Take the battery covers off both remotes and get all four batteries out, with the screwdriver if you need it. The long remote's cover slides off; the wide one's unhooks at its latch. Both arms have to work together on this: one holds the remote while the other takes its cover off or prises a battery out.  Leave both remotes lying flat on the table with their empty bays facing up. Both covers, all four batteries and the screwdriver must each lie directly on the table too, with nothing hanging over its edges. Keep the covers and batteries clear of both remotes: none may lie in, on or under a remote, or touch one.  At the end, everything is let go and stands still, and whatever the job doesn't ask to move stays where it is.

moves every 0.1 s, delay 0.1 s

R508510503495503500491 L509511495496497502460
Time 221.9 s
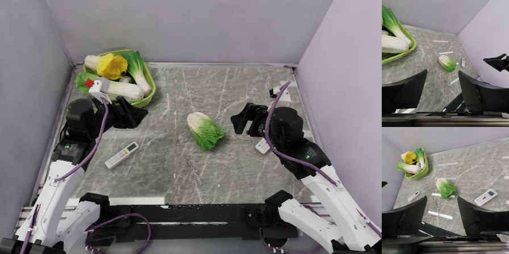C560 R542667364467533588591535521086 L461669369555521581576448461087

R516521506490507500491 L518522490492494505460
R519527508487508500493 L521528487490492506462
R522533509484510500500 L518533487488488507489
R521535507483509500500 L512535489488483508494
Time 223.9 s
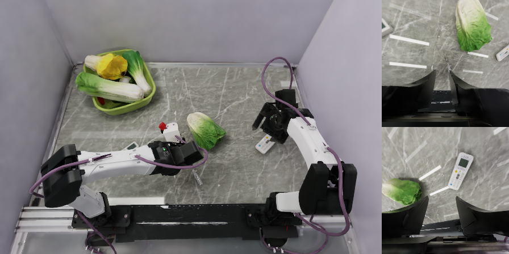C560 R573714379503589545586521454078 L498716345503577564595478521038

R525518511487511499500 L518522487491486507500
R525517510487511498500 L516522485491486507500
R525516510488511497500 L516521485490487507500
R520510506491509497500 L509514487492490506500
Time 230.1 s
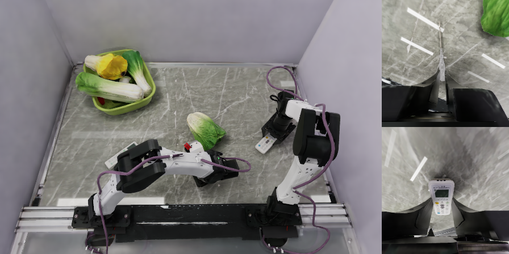C560 R588741387512598514572501431049 L513741337477587543588500548014

R500484502 L501486500
R496477501502499500490 L498480503
R493469501504497500490 L495473506501499498490
R490462503507496500490 L492467508502498497490
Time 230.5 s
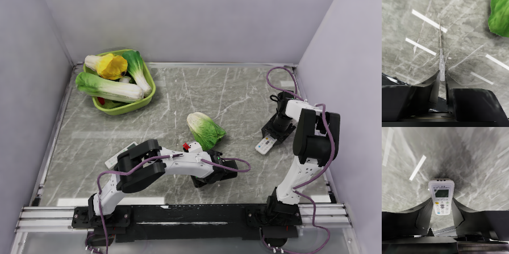C560 R588741385512599512572500431049 L511741336474587542588504548014

R489456504509496500490 L489461510502497496490
R482461502510493500490 L481464514502496495490
R476469499511491501490 L473471517502495495490
R472475495511490501490 L467479518502494496490
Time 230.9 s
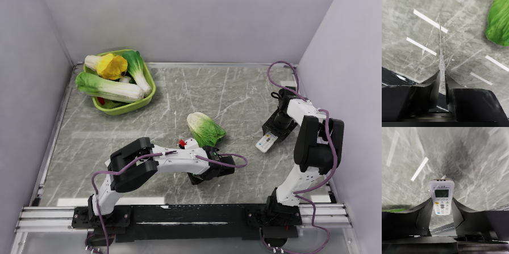C560 R585732384512598518574503433049 L507735337472587541586504550014

R470480492511490502490 L468482519502495496490
R470481495512490502490 L473483519503496495490
R470480499513490503490 L475483520503496494490
R469480500514490503490 L476483521504496493490
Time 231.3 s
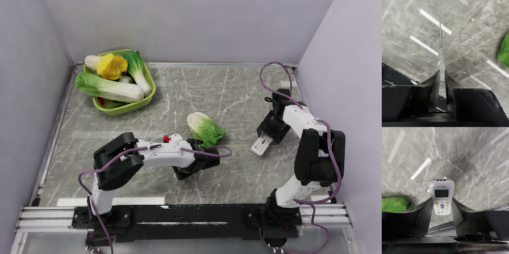C560 R577727379511596527580508441049 L492733341467586538582507557014

R469480500514490503490 L476483522504496493490
R469481500514490503490 L475484522504496494490
R469481500514490504490 L475484522504497494490
R469481500514491504490 L474485522505497495490
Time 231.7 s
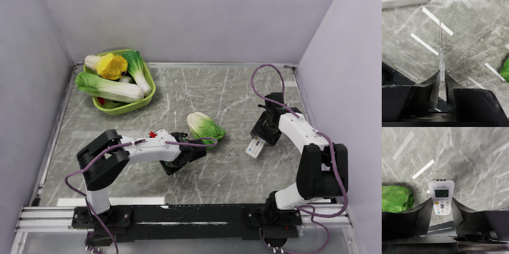C560 R569724376508593536585513449049 L483732344465587535578506562014

R469481500514491504490 L474486522505497495490
R469480500514491503490 L474485522505497495490
R470480500514491503490 L473486523505497495490
R471480500514491503490 L472486524506498496490
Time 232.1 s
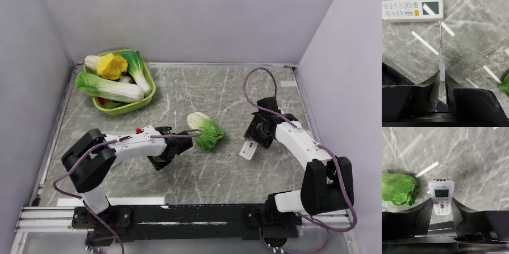C560 R560720373501589545590519460049 L470731348464588532573506568014

R472480500515491502490 L472486524506498496490
R470479500516491502490 L469486525506498496490
R468478499516490502490 L466486526506497497490
R466477499517490502490 L463486527506497497490
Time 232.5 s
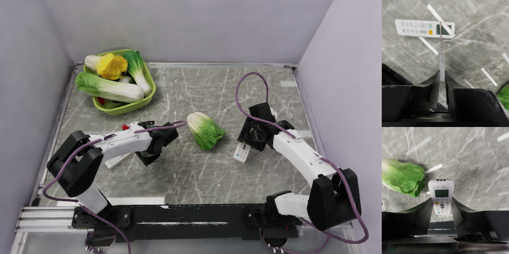C560 R552717369496585553593523470049 L461730351463588530569505572014

R474480502514493502490 L473487524506499498490
R474480502515494503490 L473488524506499498490
R473479502515494503490 L471488525506499498490
R468477499517491503490 L463488527507497498490
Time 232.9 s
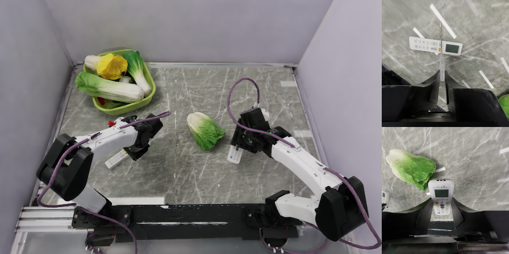C560 R545713366490580560595526481049 L450729355461588527565505576014

R473478501515493503490 L471488524507498498490
R473477502515493504490 L473492524507499498490
R472476502516494504490 L472496526507499498490
R466475498517491504490 L463499528507497498490
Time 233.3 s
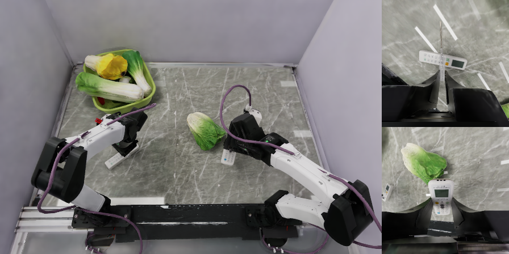C560 R537710363484574566596527493049 L439729358459588524560506580014

R472477501515493504490 L472497525507498498490
R483480506512497504490 L475501526507499499490
R492484509509501504490 L475506527507499499490
R495486508507501504490 L470511528506498499490
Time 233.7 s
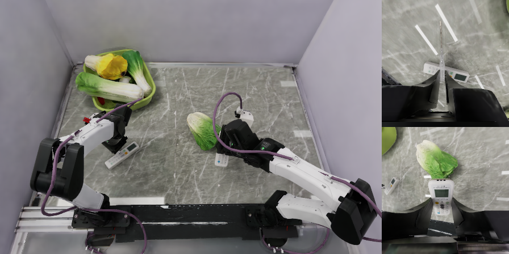C560 R530707360478568570596528503049 L429731362459589522555505584014

R495487508506501504490 L471511525506498500490
R495488507505500504490 L477508526507500500490
R495489506505500504490 L483505525508501500490
R496491504504500503490 L484504525508500500490
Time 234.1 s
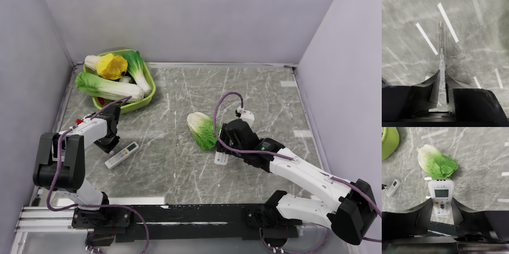C560 R530705361478565573595530503049 L420737364459589519550505586014

R498494503 L485503523507500501490
R499498501 L487502521507500501490
L488500520507500501490
L490498519507500501490
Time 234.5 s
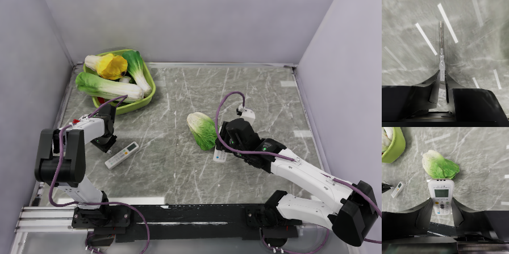C560 R529703362477562575595532503049 L417740366458589519549505587014

L492499518507501501490
L495501517506501501490
L496503516506501500490
L496503515506500500490
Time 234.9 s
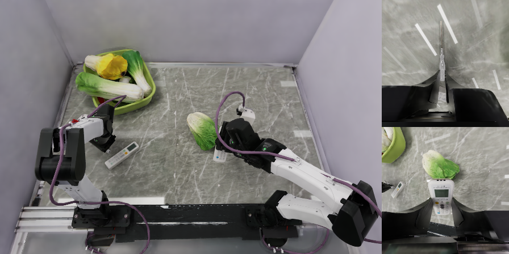C560 R529703362477562575595532503049 L416741367458589519549504587014

L496503515506500500490
L496503515506500500490
L496503515506500500490
L496503515506500500490
L496503515506500500490
L496503515506500500490
L496503515506500500490
L496503515506499500490
L496503515506499500490
L496503515506499500490
L496503514506500500490
L496503514506500500490
L496501514506500500490
L496499515506499500490
R495499498502497500490 L496500515506499500514
R490496497506494500490 L496500514506499500513
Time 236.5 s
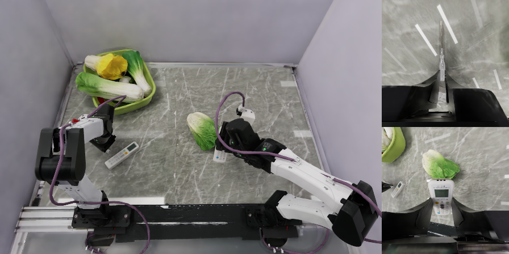C560 R529704362477563574595532503049 L416741367458589520550504587014

R488495496508492500490 L496497514506499500512
R488492499510492500490 L497495517507499499500
R489486502512493502490 L498493517507499499500
R488483504513493503490 L498491517507499499500
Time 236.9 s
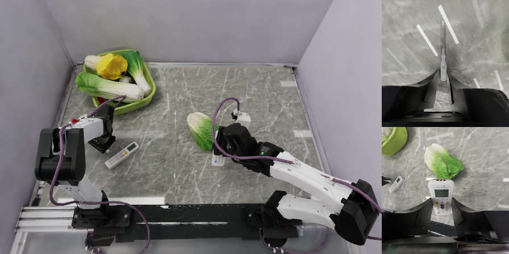C560 R526705359472561574595530511049 L415740366457588519550506586025

R488484503512494503490 L499485517507499498500
R489485503511494502490 L500479516507500497500
R490486504511495502490 L501473516507500496500
R491487504511495502490 L502467517507500496500
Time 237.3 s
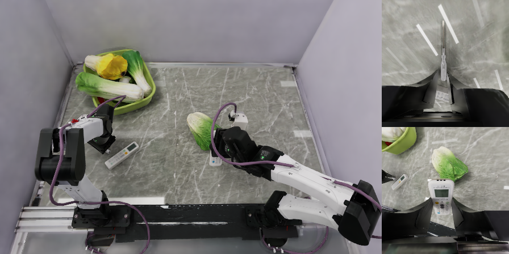C560 R523704357466555576593529520049 L416740365459590517550506586026

R492486503511495502490 L501462520508500497500
R491485503510495503490 L500460521509500497500
R486482502513492503490 L508462515507500490500
R481481500516489503490 L516463509504500483500
